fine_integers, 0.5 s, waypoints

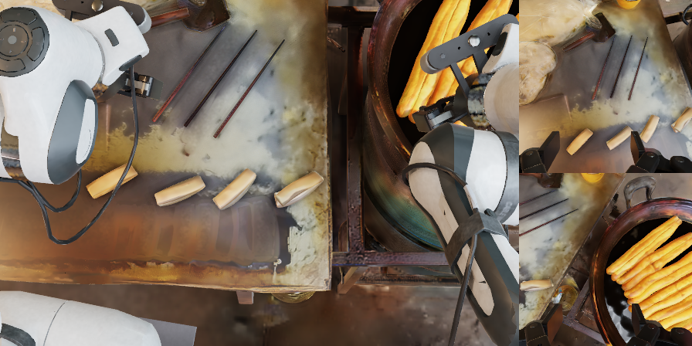R 428 -216 363, 41 14 -90, 55 -83 12, 78. L 381 263 364, 36 -3 -93, -10 -100 0, 78. Camera -21 -5 1228, 32 5 -95, 15 -99 0
42780,-21626,36338,-29083,-9256,-6970,7771,38080,26333,36403,30680,-1527,5758,7846

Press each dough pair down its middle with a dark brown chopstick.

48639,-16056,31916,-26935,-14730,-6065,7281,40261,23667,31743,30767,-2480,4775,7221
